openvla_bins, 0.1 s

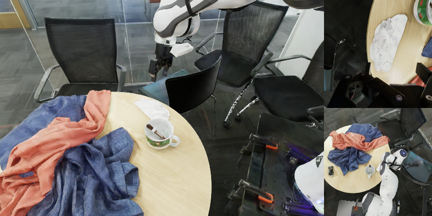R -14 -135 925, -16 82 55, -55 39 -74, 88. Camera 733, 0 -70 -71

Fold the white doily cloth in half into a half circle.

128 128 128 128 128 128 255
